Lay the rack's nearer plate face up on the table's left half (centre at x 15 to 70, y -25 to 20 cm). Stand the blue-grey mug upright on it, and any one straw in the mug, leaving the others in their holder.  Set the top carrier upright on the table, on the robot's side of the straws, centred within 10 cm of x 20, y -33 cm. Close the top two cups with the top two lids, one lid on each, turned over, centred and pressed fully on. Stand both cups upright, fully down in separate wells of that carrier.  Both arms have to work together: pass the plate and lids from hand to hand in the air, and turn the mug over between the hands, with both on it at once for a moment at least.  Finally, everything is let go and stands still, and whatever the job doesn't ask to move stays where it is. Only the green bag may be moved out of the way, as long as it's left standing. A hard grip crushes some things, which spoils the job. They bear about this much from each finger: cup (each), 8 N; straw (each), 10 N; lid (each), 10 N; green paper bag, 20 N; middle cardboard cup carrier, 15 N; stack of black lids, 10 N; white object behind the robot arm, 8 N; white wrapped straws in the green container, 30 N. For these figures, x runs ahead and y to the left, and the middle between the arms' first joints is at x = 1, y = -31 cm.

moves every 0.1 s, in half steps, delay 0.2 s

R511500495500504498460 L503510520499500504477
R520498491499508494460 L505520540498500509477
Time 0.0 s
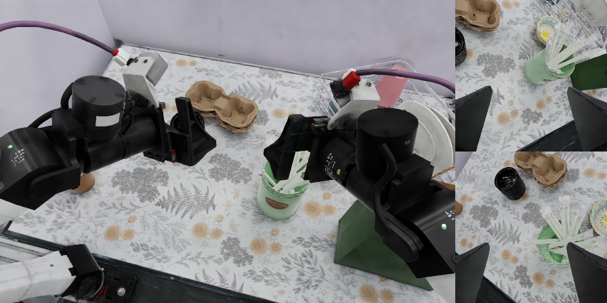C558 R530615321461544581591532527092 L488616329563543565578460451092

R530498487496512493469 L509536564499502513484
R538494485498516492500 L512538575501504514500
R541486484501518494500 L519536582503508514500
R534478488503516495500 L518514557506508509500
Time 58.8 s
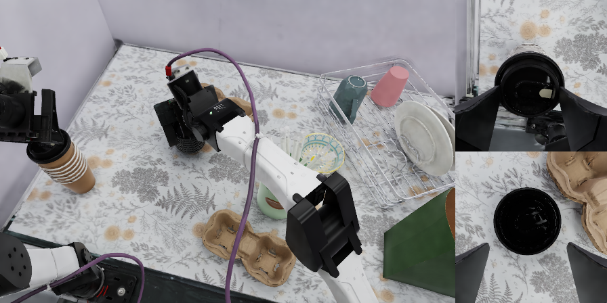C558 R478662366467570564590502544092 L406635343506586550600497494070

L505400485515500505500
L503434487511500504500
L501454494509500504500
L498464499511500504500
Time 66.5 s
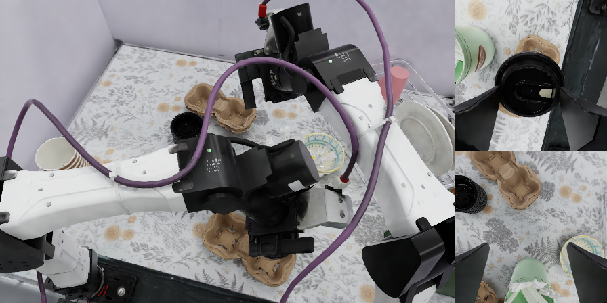C558 R523626362478570568596502529092 L526642292554584495491500400070

L505542488498510509500
L500540490498508509500
L496536491498506509500
L494532493498504509500
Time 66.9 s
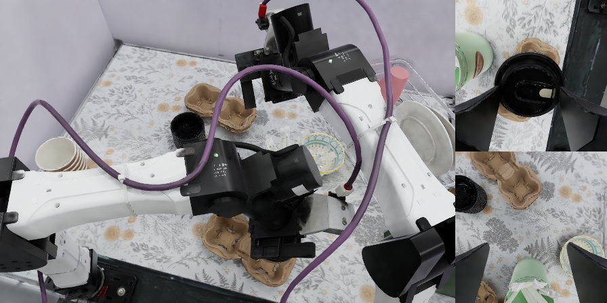C558 R523626362478570568596502529092 L528643291555584494487501401070

L494530493498504509500
L494530493498504509500
L494528493500504508500
L495522495500502508500
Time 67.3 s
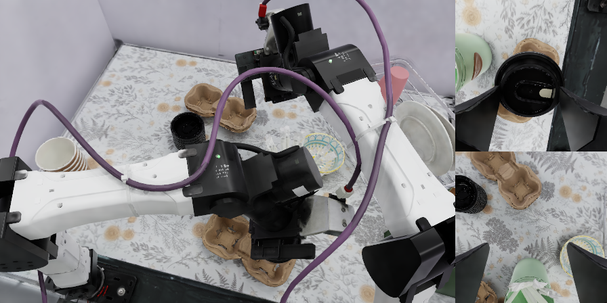C558 R523626362478570568596502529092 L528645291554584493486500401070

L497510497
hold
hold
L499496502
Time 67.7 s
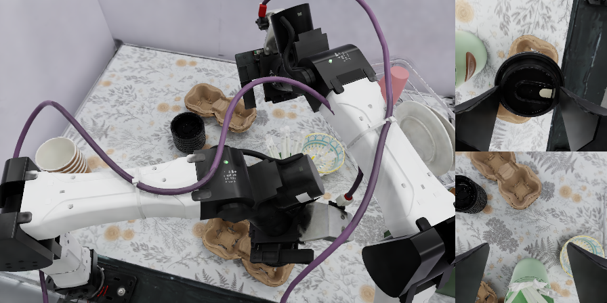C558 R523626362478570568596502529092 L527648290551586492485499401070

L499496502
L499496502
L499496502
L499496502
hold
L500496502
L500496502
L502496501
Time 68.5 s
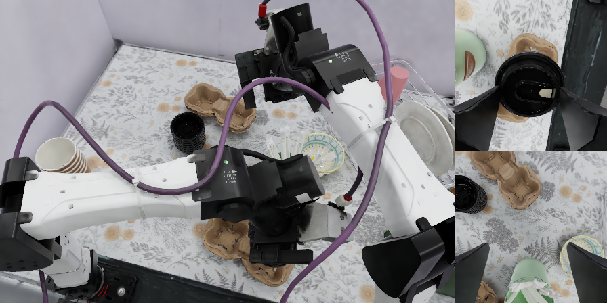C558 R523626362478570568596502529092 L527648290550586491485499401070

L502496501
L502496501
hold
hold
hold
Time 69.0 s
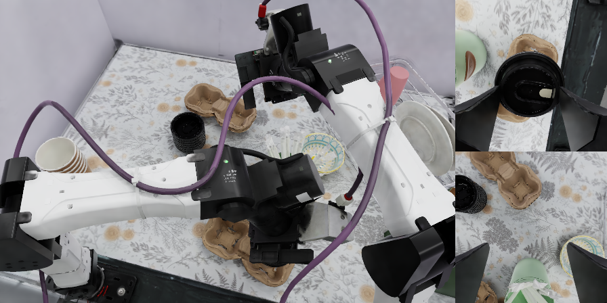C558 R523626362478570568596502529092 L527647290551586492485499401070

L507498496
L514496490500500498500
L515512492
L511530493499500496500
L507544496
L505556497
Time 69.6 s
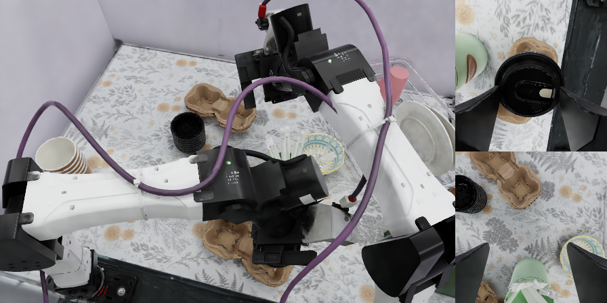C558 R523626362478570568596502529092 L529647289551585492484500401070

L503548497
L508540498
L506534499499498494500
L505530497
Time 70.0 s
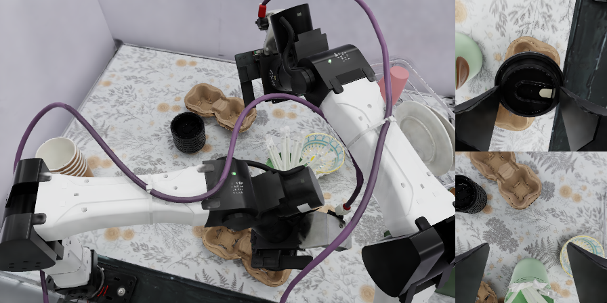C558 R523626362478570568596502529092 L528656289550586492484499401070

L503524497
L501522498
L501518496500498498500
L499516496
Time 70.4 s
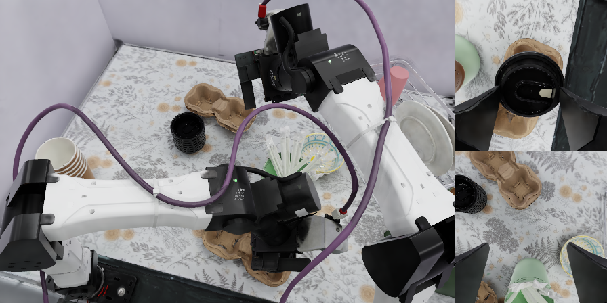C558 R523626362478570568596502529092 L528659289550586492484500401070

L499514496
L499516496
L497516497
L497516497
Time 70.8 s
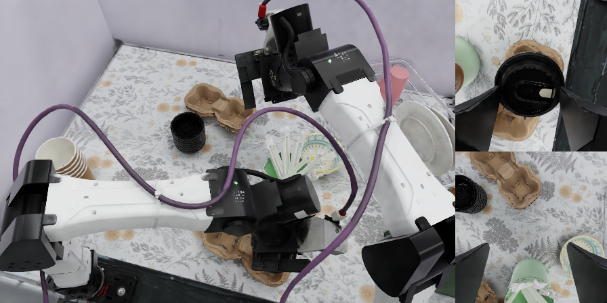C558 R523626362478570568596502529092 L529660289551586492484500401070

L501514496
L505514497
L500514502
L498514507
